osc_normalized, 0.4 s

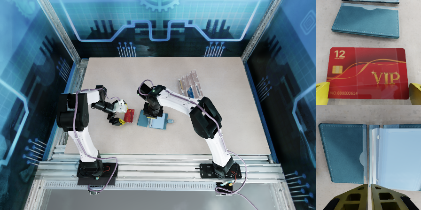R 277 44 61, 2 16 -99, -14 -98 -16, 3. L 300 199 27, -5 -70 -71, -100 8 -1, 84. Camera -159 -6 953, 50 1 -87, 1 -100 -1

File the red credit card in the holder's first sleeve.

[-0.002, 0.000, 0.000, 0.000, 0.000, 0.000, 1.00, 0.000, 0.000, 0.000, 0.000, 0.000, 0.000, -0.57]
